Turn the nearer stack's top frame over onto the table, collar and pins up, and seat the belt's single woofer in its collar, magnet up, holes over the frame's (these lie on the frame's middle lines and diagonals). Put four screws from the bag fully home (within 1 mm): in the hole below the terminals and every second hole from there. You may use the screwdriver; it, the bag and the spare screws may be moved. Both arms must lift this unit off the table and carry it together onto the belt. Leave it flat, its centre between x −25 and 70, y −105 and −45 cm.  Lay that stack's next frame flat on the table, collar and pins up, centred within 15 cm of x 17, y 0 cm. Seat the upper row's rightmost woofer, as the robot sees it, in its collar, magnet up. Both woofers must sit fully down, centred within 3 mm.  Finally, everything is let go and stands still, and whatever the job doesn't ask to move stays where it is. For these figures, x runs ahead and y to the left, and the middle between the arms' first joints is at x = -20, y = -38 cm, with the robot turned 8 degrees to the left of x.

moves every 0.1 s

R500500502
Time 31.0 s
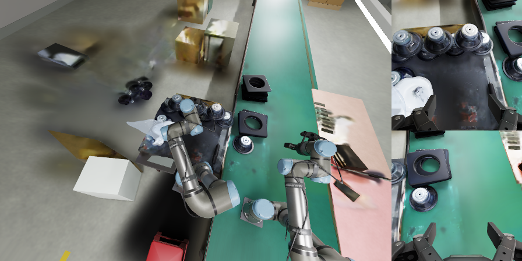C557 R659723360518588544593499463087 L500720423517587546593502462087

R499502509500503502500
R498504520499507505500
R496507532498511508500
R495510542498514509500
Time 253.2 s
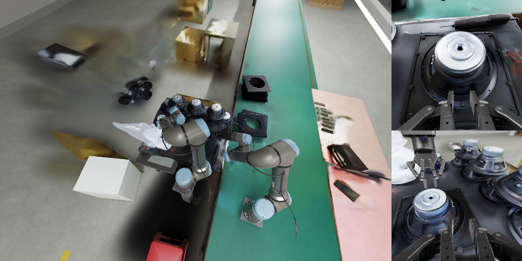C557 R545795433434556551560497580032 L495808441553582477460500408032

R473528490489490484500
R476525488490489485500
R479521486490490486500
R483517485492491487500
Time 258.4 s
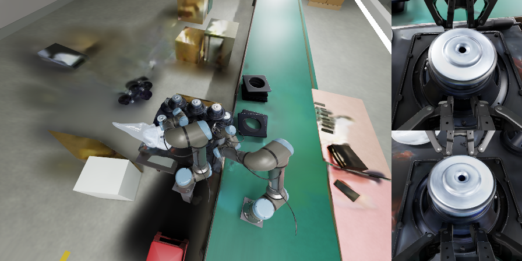C557 R528808426448582523540500592032 L502808437553582477460500408032

R505482498 L507483497
R505482498 L507482497
R505482498 L507483497
R503487499 L505488498
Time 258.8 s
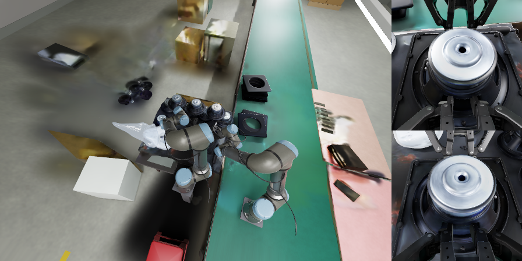C557 R530803425448582523540500592032 L504803436553582477460500408032

R506492498 L509493497
R510496495 L512496495
R514496493 L517497492
R514495493 L516497492
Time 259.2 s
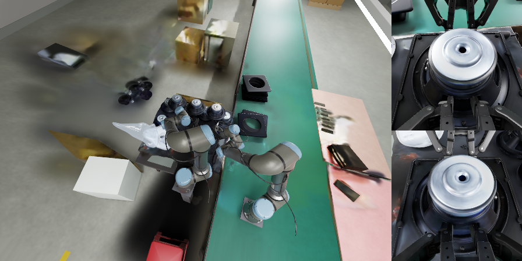C557 R534802423448582523540500592032 L508802434553582477460500408032

R514496494 L516497492
R514495493 L516497492
R514496493 L516497492
R510496495 L512498494
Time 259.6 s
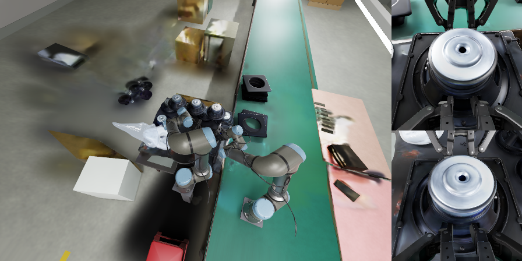C557 R539801420448582523540500592032 L513801432553582477460499408032

R510497496 L512498494
R511497495 L513499493
R515497493 L516498492
R515498493 L516499492
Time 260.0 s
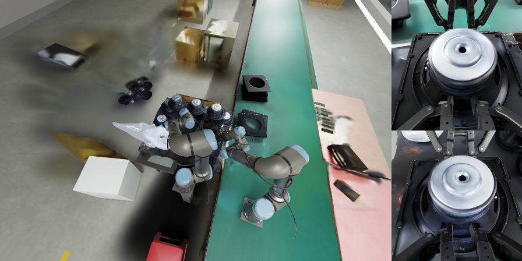C557 R543801418448582523540500592032 L517801429553582477460499408032

R515498494 L516499492
R514498494 L516499492
R514498493 L516498492
R513498493 L516499492
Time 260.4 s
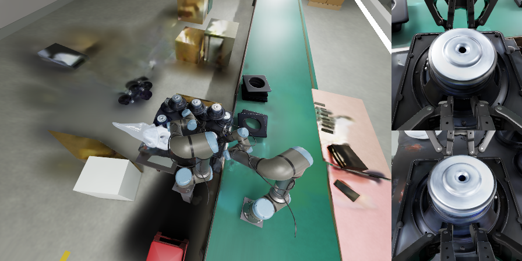C557 R548801415448582523540500592032 L523801427553582477460499408032

R514498493 L516499492
R514497494 L516499492
R514497493 L516499492
R514498493 L516499492
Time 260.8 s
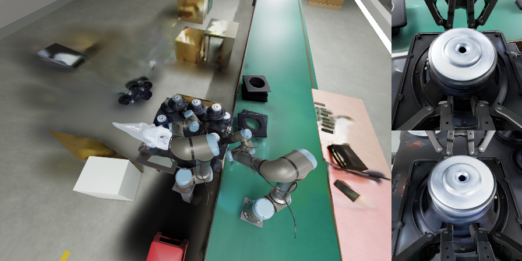C557 R553801413448582523540500592032 L528801424553582477460500408032

R514498493 L516499492
R514498493 L516498492
R514498493 L516499492
R514499493 L516499492
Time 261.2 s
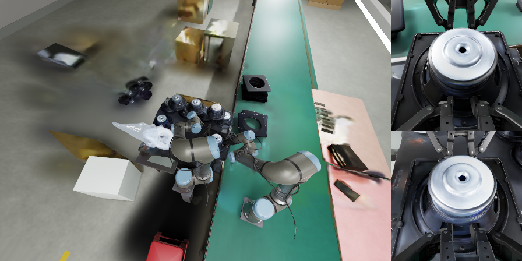C557 R559801410448582523540500592032 L533801421553582477460499408032

R514498494 L516499492
R514498493 L515499492
R514498493 L516499491
R514498493 L516499491
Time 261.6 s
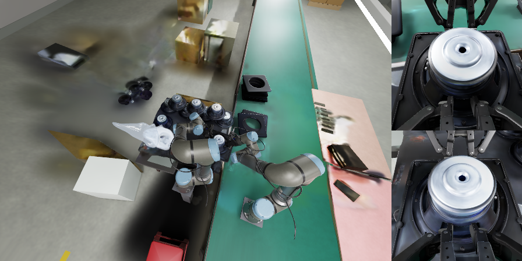C557 R563801407448582523540500592032 L538801419553582477460499408032

R514498493 L516498492
R514498493 L516499492
R514499493 L517499492
R514499493 L516499492
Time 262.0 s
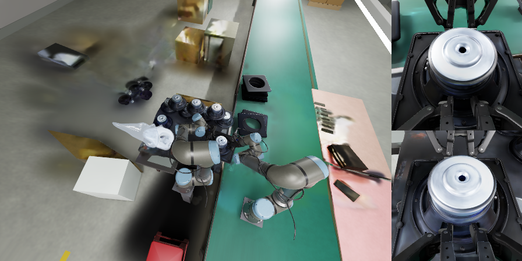C557 R569801404448582523540500592032 L543801416553582477460499408032

R514498493 L516498492
R513498493 L515499491
R514498493 L516499491
R514499493 L516499491
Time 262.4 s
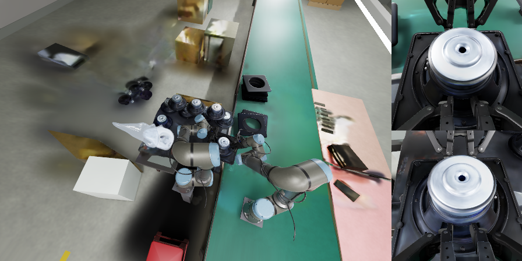C557 R574801402448582523540500592032 L548801413553582477460499408032

R515498493 L517498492
R514499493 L517499492
R514498492 L517499492
R513499493 L515499492
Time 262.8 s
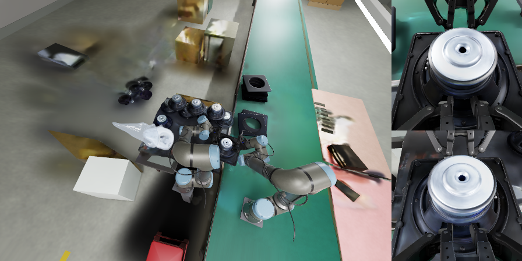C557 R579801399448582523540500592032 L553801411552582477460500408032

R513498493 L515499491
R513499493 L515499492
R514498492 L517499491
R514498493 L517498492
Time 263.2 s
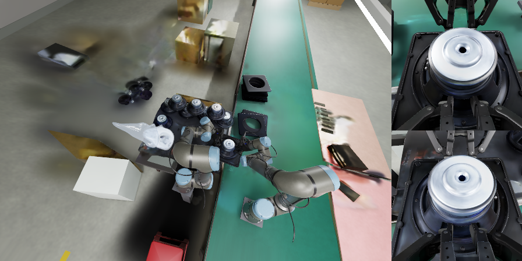C557 R585800396448582523540500592032 L559801407552582477460500408032

R514498493 L517499491
R514499493 L516499492
R514499492 L516499491
R513498493 L515499492
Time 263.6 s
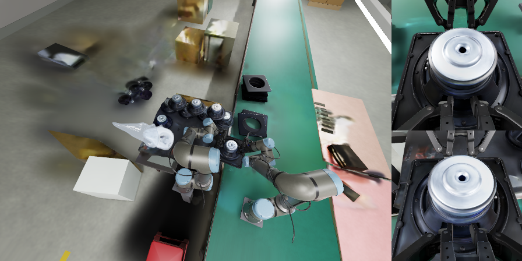C557 R590800393448582523540500592032 L564801405553582477460500408032

R514499493 L516499492
R514499493 L516500492
R515499492 L517500491500499500500
R514499492 L516500491
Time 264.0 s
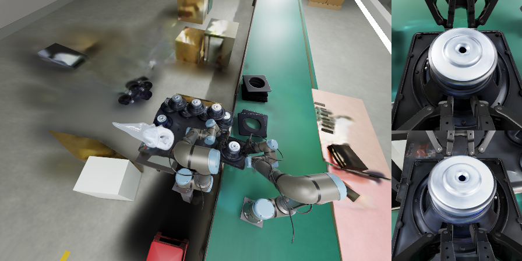C557 R595800391448582523540500592032 L569801402552582477461499408032

R514499493 L516499491
R513499493 L516499492
R514499493 L516499492
R513499493 L515500492
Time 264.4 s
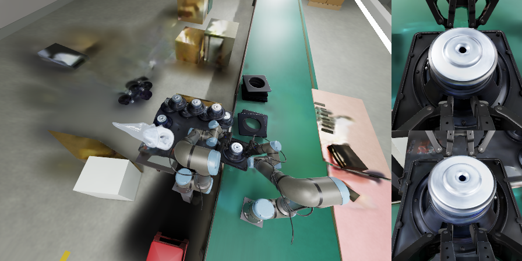C557 R600801388448582523540500592032 L574801399552582477461499408032

R513501493 L515500492
R513502493 L516502492
R514503492 L516503491
R514502493500499501500 L516503492501501500500
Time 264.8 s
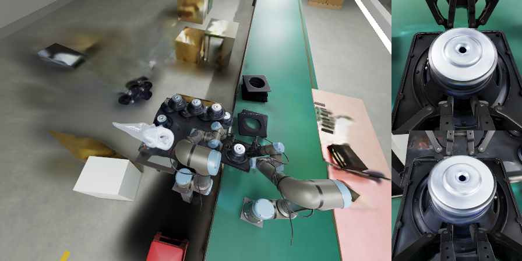C557 R605802386448582523540500592032 L579802397552582477461499408032

R513503493 L516502492
R513503493 L516502492
R513503493 L516502492
R512503493501500501500 L515502492
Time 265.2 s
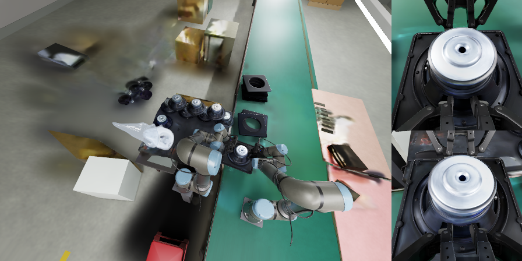C557 R610803383447582522539500592032 L584803394552582478460500408032

R512503494 L515503493501500500500
R512504494 L515503493
R513505494501500502500 L515504493
R513506493 L515504492500500500500
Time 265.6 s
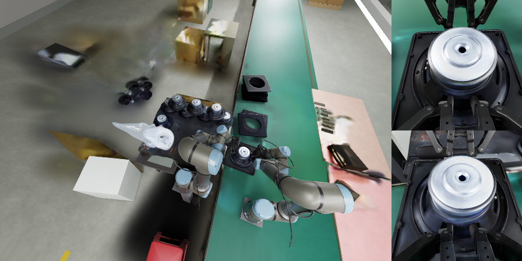C557 R615805380447581523539499592032 L589805391552583478461500408032

R512506493 L515504493
R513506493 L516504493501500501500
R512506493 L516504493
R513506493501500501500 L516504493
